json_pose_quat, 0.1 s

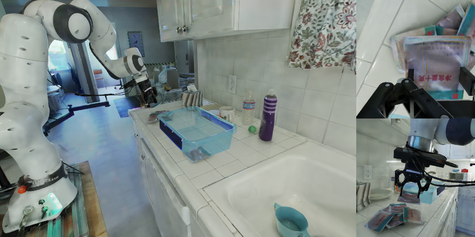R 559 289 109, 20 -10 -98, 90 40 14, 65. Camera 156 -695 438, 47 79 -38, 84 -53 -7
{"arm": {"position": [0.559, 0.289, 0.109], "rotation": [0.109, 0.546, 0.831, 0.013], "gripper": 0.065}}

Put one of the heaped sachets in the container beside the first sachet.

{"arm": {"position": [0.561, 0.288, 0.110], "rotation": [0.109, 0.546, 0.830, 0.014], "gripper": 0.055}}
